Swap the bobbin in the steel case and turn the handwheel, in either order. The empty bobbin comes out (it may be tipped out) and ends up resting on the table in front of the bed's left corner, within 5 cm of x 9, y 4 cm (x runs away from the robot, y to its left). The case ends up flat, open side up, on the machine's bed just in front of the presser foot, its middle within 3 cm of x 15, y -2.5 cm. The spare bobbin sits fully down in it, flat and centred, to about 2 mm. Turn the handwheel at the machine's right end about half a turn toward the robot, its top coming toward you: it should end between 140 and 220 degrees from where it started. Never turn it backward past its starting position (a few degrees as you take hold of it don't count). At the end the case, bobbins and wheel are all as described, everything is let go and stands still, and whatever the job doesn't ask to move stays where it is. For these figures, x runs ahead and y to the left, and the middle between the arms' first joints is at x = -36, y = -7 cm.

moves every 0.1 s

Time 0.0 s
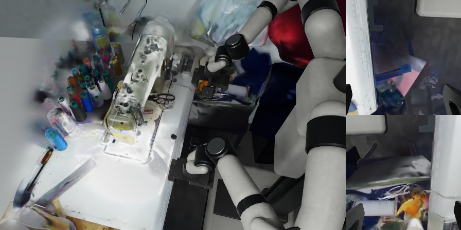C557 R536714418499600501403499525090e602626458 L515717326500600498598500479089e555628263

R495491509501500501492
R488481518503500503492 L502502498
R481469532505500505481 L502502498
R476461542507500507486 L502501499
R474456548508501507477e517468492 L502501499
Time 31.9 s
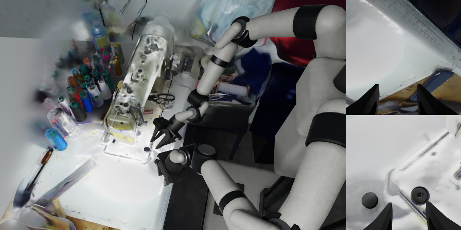C557 R482739372430553452443500582034e560651430 L492723330466592483545500411037e548631269

R503489505
R499494502
R497497500
R497497500
R497497500
R497497500
R497497500
R498498500
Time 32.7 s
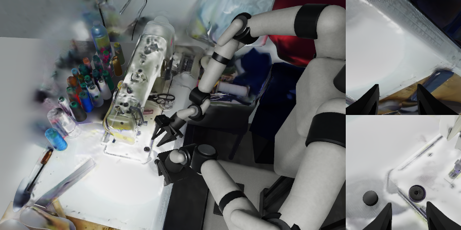C557 R483737373430553452444500583034e561649432 L492723330466592483545500411037e548631269

R499498500
R499499499
hold
hold
hold
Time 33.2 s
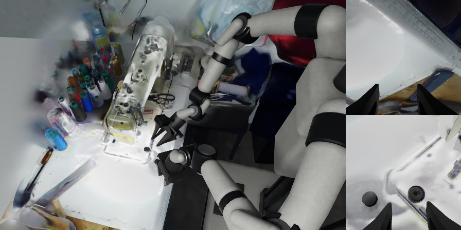C557 R483737373429552453444500583034e561649432 L492723330466592483545500411037e548631269

hold
hold
hold
hold
hold
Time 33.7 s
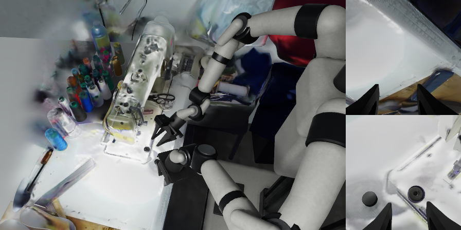C557 R483737373429552453444500583034e561649432 L492723330466592483545500411037e548631269

done
